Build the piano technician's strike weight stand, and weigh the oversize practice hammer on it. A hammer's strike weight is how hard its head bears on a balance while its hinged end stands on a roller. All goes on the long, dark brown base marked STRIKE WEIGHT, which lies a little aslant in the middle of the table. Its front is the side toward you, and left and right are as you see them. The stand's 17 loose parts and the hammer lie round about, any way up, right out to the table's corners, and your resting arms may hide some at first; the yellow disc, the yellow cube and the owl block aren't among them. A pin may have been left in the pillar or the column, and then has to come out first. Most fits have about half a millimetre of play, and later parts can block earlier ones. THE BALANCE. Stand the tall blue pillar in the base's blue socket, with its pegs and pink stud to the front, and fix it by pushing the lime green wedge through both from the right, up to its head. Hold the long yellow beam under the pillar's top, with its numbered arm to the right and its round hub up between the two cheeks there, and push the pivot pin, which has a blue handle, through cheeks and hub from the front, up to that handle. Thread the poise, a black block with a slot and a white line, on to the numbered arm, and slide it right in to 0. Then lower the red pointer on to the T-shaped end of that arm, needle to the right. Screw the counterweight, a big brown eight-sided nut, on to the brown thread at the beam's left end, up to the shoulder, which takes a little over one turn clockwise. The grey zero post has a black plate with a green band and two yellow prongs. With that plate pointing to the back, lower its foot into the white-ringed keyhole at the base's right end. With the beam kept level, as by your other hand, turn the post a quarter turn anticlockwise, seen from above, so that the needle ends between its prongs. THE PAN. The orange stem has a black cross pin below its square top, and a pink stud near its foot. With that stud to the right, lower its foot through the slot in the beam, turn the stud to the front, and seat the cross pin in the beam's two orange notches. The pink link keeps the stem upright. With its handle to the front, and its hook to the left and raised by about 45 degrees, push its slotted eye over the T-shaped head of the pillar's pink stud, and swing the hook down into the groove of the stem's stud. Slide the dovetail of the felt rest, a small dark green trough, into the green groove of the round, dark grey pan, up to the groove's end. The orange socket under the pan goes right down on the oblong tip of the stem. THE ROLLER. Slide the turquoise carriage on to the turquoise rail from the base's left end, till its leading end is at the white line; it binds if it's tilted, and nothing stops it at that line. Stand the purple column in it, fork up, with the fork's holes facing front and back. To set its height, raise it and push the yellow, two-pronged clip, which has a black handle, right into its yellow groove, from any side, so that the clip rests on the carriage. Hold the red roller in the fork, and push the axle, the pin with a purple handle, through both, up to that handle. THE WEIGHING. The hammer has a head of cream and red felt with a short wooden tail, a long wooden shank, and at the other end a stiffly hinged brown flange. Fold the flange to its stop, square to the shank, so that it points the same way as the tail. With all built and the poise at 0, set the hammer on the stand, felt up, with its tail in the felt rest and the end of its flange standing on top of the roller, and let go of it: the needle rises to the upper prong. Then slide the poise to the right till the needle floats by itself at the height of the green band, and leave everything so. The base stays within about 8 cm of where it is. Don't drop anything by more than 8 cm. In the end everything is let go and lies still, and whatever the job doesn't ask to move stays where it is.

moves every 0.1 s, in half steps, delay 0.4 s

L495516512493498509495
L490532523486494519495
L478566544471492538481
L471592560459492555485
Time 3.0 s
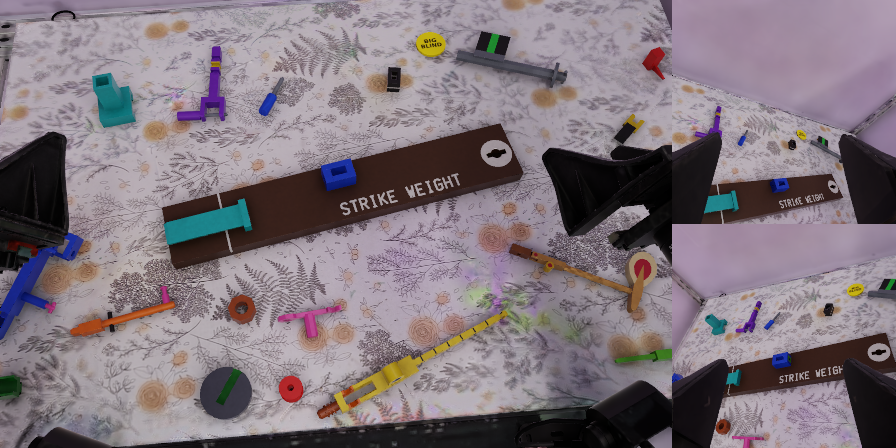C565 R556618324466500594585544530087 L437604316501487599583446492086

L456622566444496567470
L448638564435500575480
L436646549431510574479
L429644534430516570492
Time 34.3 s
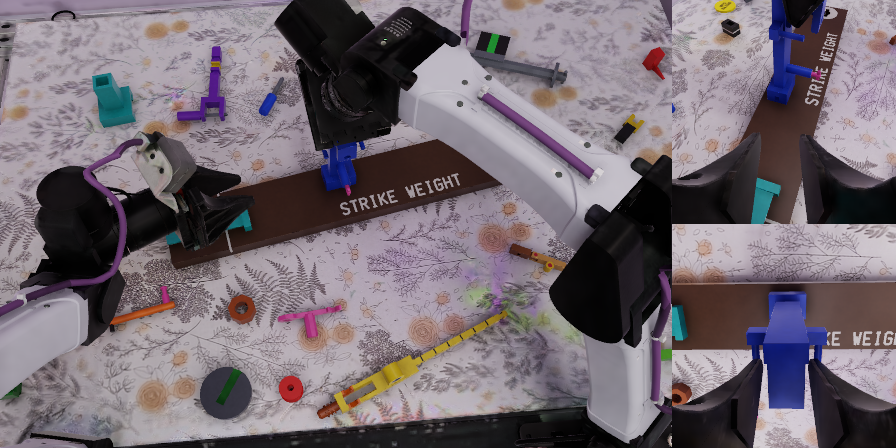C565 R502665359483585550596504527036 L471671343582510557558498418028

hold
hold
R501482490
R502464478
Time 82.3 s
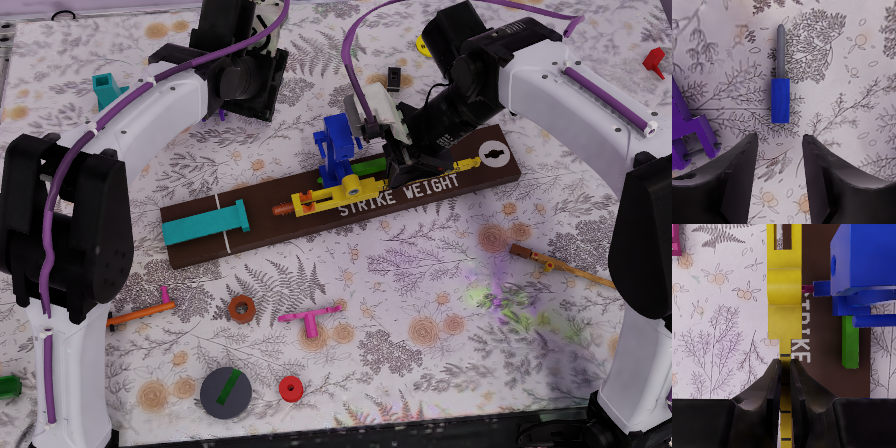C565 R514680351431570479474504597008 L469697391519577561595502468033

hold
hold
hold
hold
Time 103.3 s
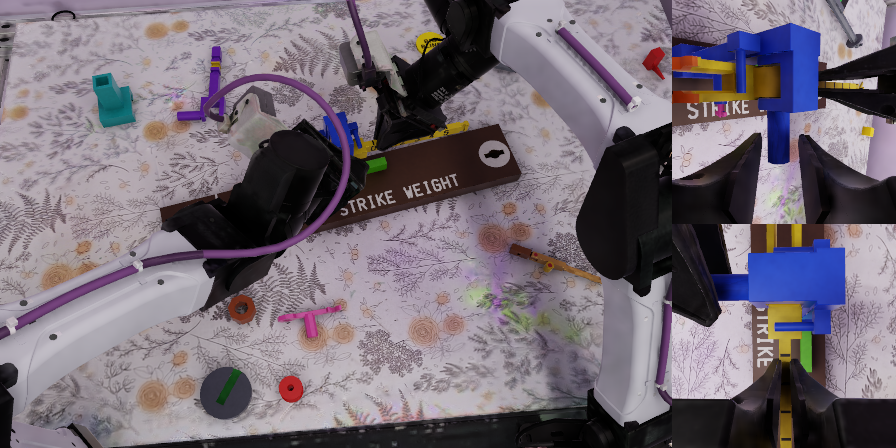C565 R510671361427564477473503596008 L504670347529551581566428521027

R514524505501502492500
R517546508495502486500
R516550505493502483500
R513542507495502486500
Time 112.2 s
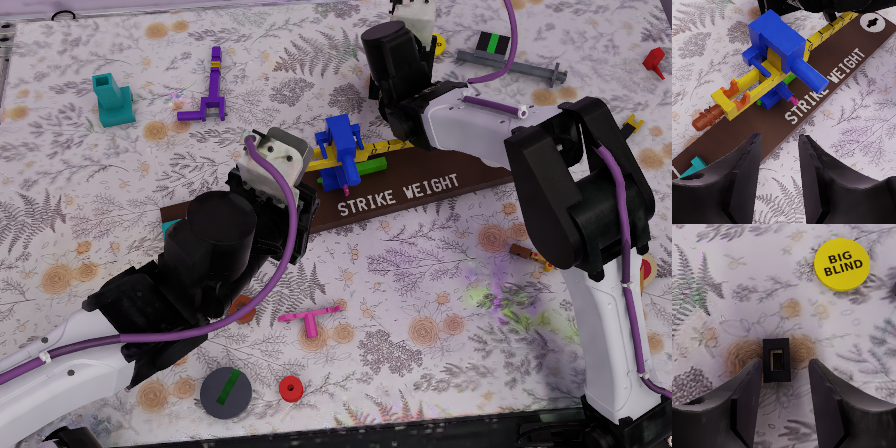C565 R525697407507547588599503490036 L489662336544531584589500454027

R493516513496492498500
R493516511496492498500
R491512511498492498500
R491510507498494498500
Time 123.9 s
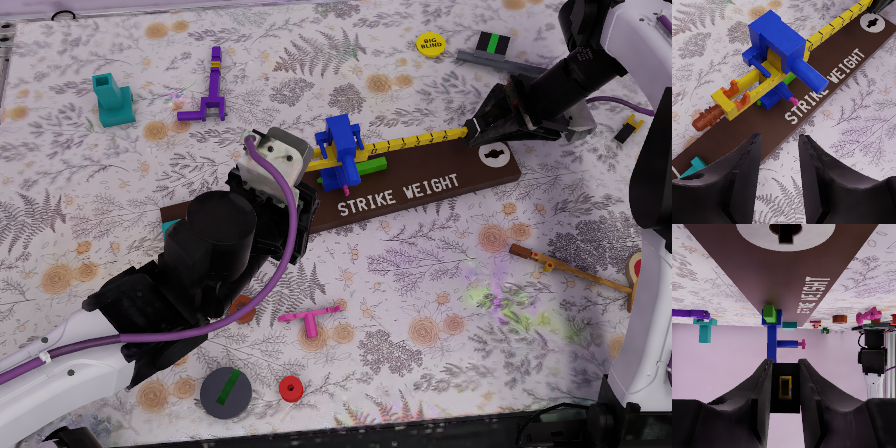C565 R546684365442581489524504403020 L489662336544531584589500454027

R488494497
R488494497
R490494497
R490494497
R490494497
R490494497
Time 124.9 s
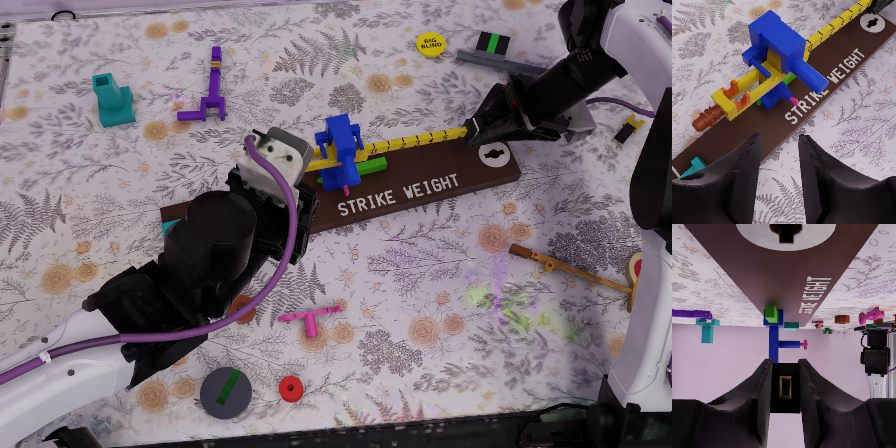C565 R545683365442581490523504403020 L489662336544531584589500454027

R510502503
R524504506
R522502506
R520504506
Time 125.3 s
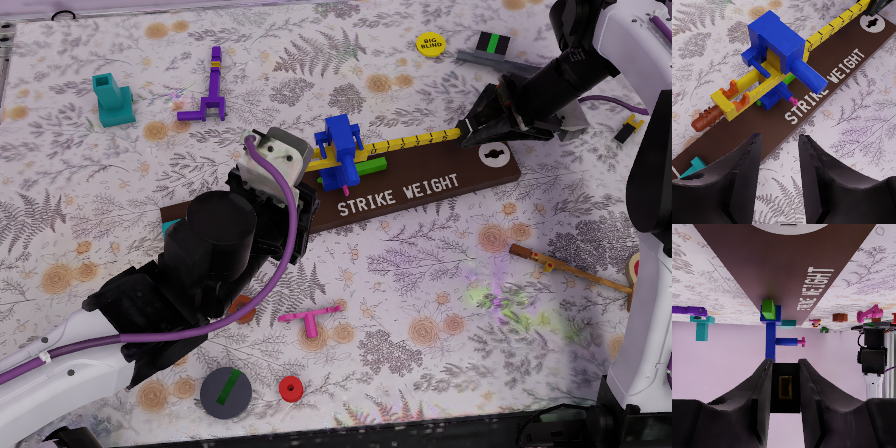C565 R542683364442581488526505404020 L489662336544531584589500454027

R518504506
R512502503
R504504500
hold
hold
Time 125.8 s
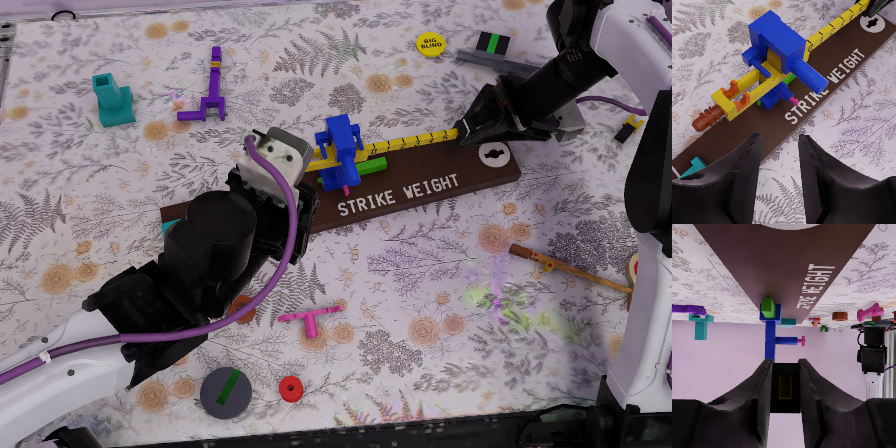C565 R542683364442581489525505403020 L489662336544531584589500454027

R492502495
R486500495
R481500492
R477498492
R479498492
R476496494
R476494494
R476494496
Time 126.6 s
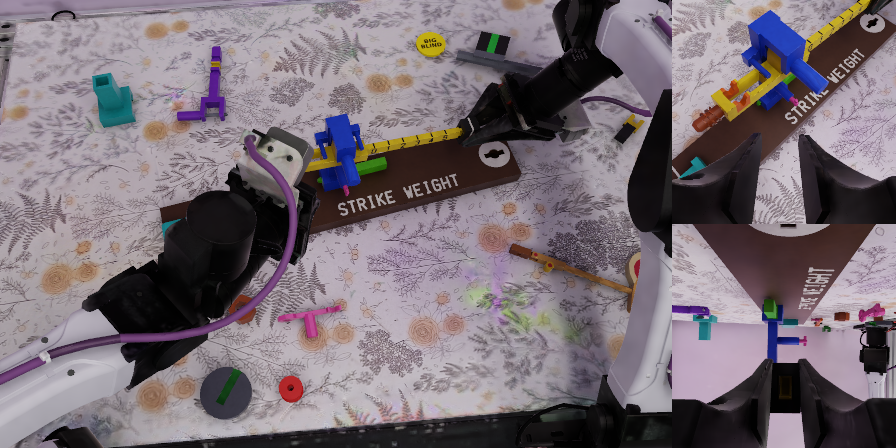C565 R543683365442581489524504403020 L489662336544531584589500454027

R472494494
R470494493
R476494496
R480494496
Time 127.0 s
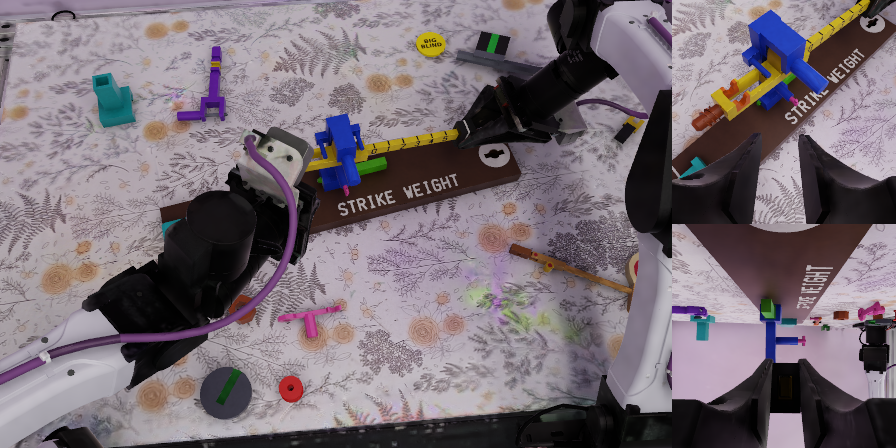C565 R542683364442580488525503403020 L489662336544531584589500454027

R486496497
R488496499
R488496499
R488496499
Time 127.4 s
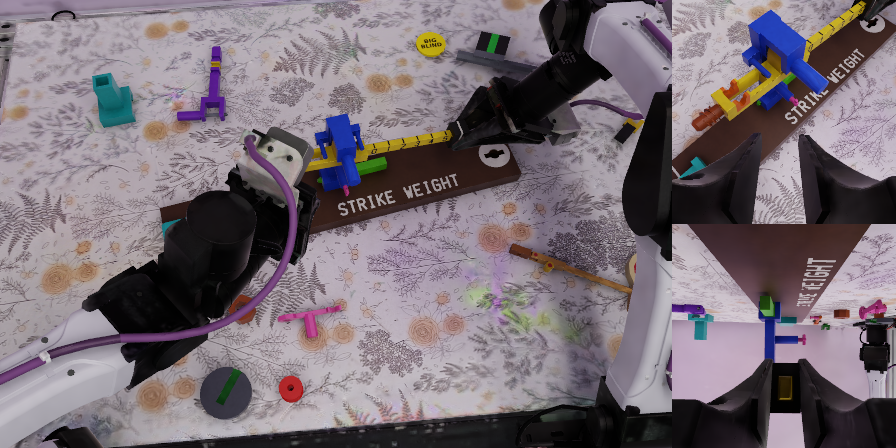C565 R540682363442580488525503403020 L489662336544531584589500454027

R490496499
R494496499
hold
R504498502
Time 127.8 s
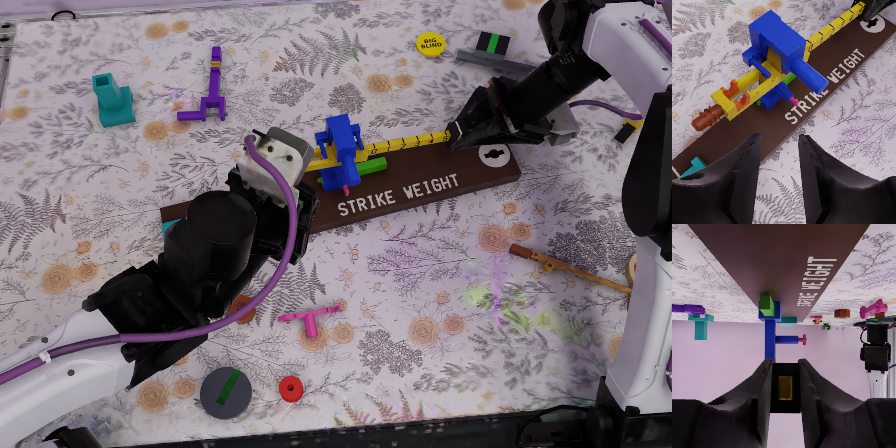C565 R539682363442580488525503403020 L489662336544531584589500454027

R504498502
R504498502
R504498502
R504498502
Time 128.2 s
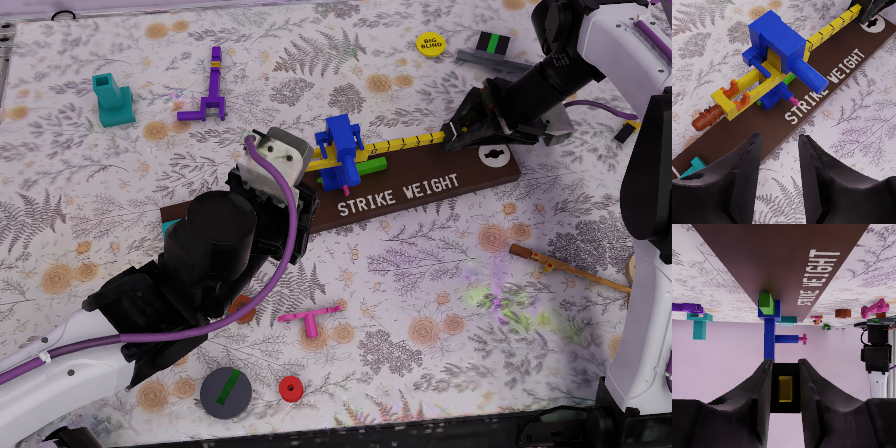C565 R537682363442581488525504403020 L489662336544531584589500454027

hold
hold
R500498502500500500524
R500498500500500500524
R500498500500500500523
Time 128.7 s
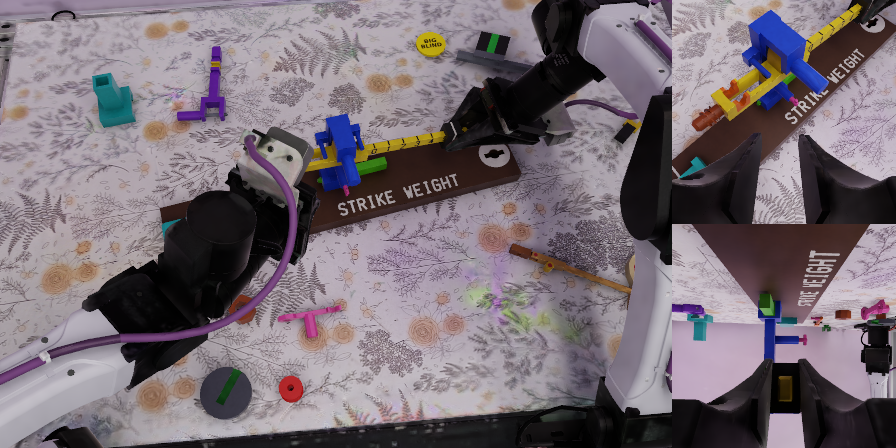C565 R538682363442581489525504403020 L489662336544531584589500454027

hold
hold
R498496500
R498496500
hold
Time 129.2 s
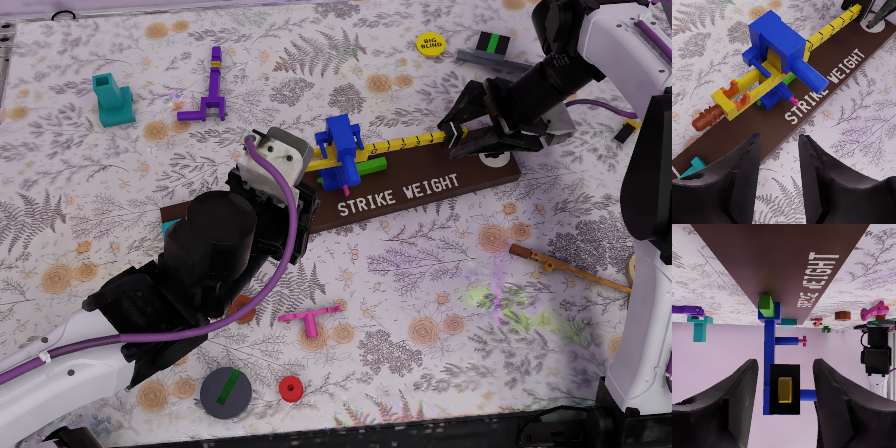C565 R538682363443581489525504403043 L489662336544531584589500454027

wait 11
R510496503503500492500
R520496506504502482500
R518496506504502482500
R524500504504500476500
R526506502504500474500
R530510505502500472500
R526510502502500474500
R526508502502500474500
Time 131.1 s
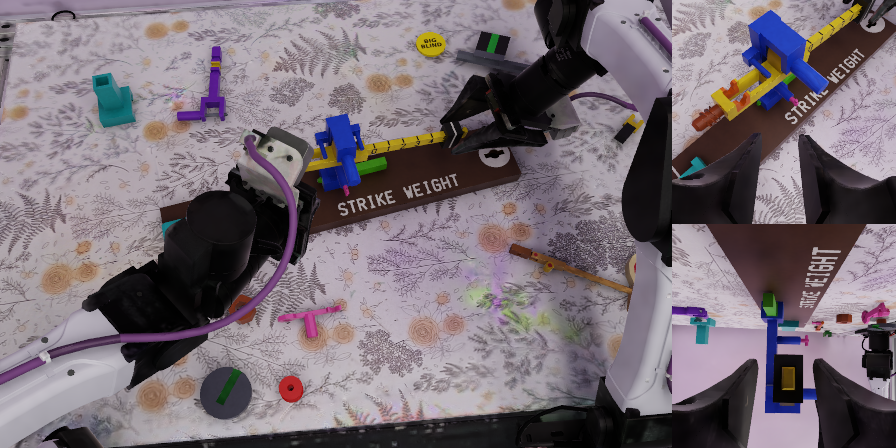C565 R539680364446583491524505403043 L489662336544531584589500454027

R526510502502500474500
R524510500502500476500
R518508502502500480500
R514508499501500486500
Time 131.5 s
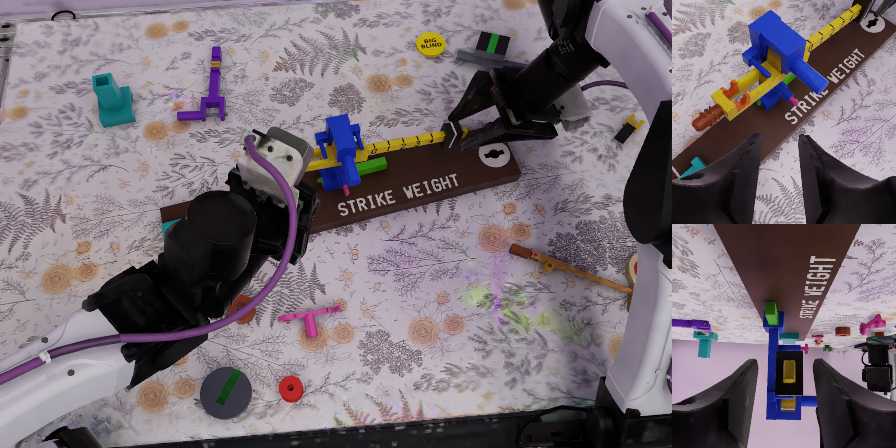C565 R542680365453588493524505403043 L489662336544531584589500454027

R510508501501498488500
R508508501501498490500
R506508501501498492500
R506510501501498492500
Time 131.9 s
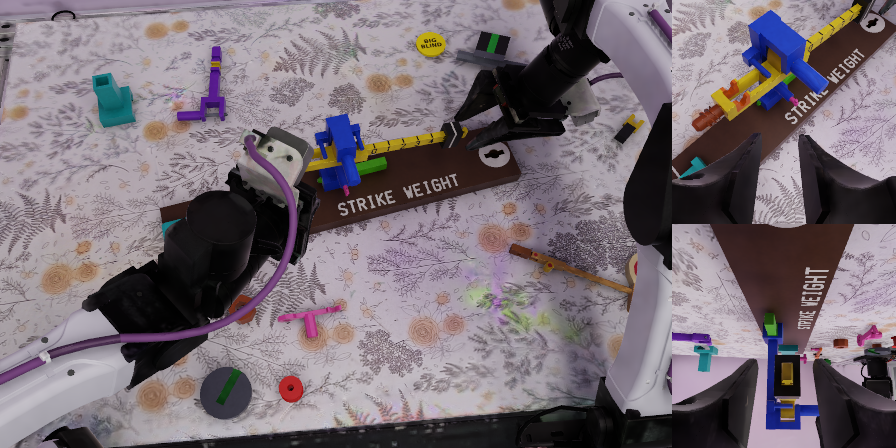C565 R544680365460591493524504403043 L489662336544531584589500454027

R506510499501500494471
R504508498500500496471
R504506500500500498479
R502504500
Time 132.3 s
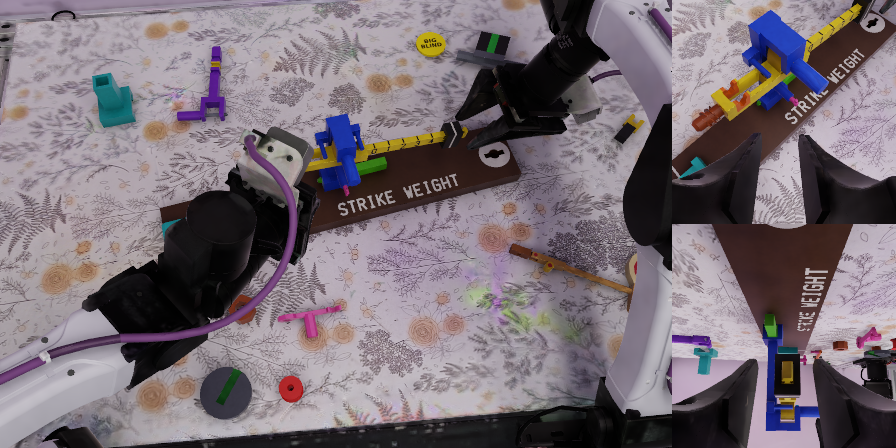C565 R544680365462592494525504403043 L489662336544531584589500454027

R500504500
hold
hold
hold
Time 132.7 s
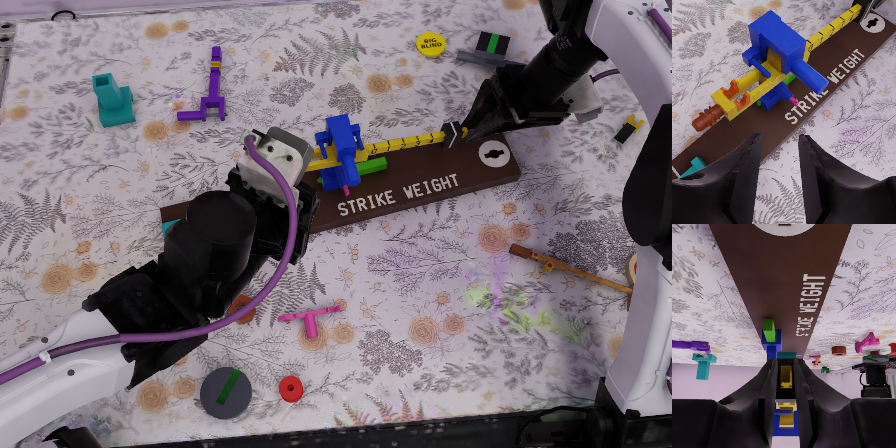C565 R545680365464593494525503403015 L489662336544531584589500454027

hold
hold
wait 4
R494500497
R490500497
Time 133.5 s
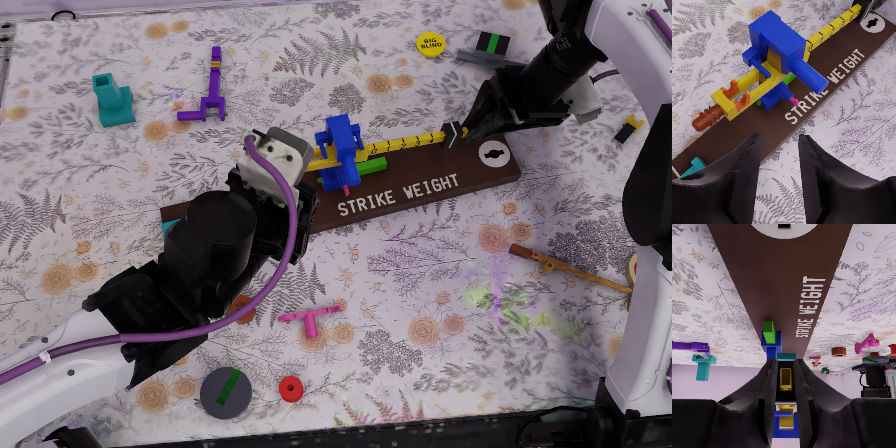C565 R545681365464593494525503403015 L489662336544531584589500454027

R484498495
R480496494
R480494496
R482492496
R484494499
R484494497
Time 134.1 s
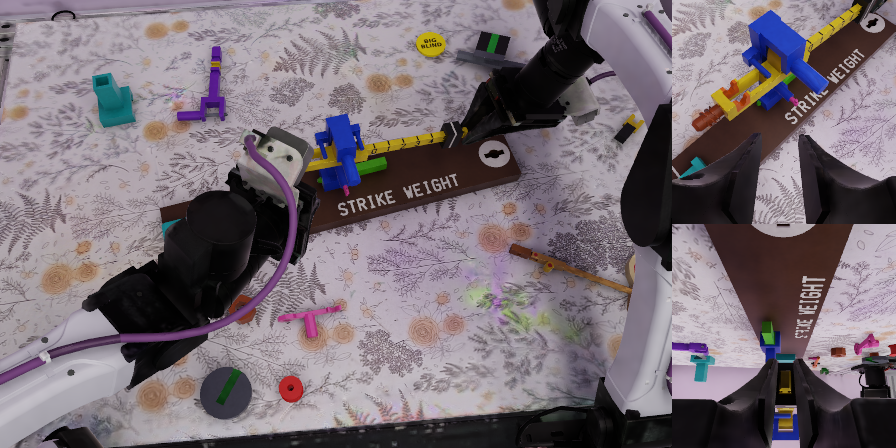C565 R544681364464593493526503403015 L489662336544531584589500454027

R488496497
R492496499
R498496502
R500498502
